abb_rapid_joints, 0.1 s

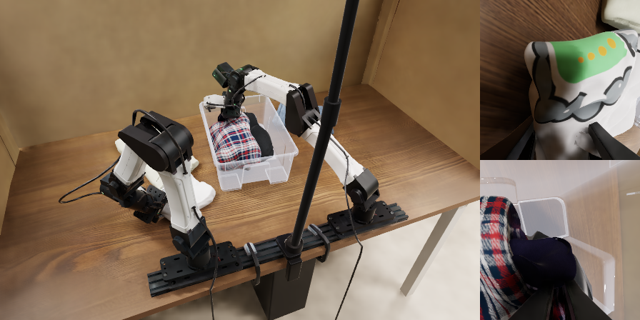R joints 27 151 149 -61 8 -51, 547 13 110, 45 9 -89, 87 -25 42, 9. L joints 39 95 35 -32 36 3, 229 309 25, 37 -47 -80, 48 -64 60, 42. Camera -559 313 867, 72 -23 -65, -31 -95 0
T_ROB_R: MoveAbsJ [27.4,151.2,149.0,-60.9,7.7,-51.3], vmax, fine, tool0;
T_ROB_R: g_MoveTo 8.6;
T_ROB_L: MoveAbsJ [39.4,94.8,35.4,-31.6,36.0,3.0], vmax, fine, tool0;
T_ROB_L: g_MoveTo 41.5;

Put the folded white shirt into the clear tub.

T_ROB_R: MoveAbsJ [27.0,152.2,148.9,-62.6,8.2,-51.1], vmax, fine, tool0;
T_ROB_R: g_MoveTo 0.0;
T_ROB_L: MoveAbsJ [39.4,96.2,35.2,-31.0,35.5,3.6], vmax, fine, tool0;
T_ROB_L: g_MoveTo 0.0;
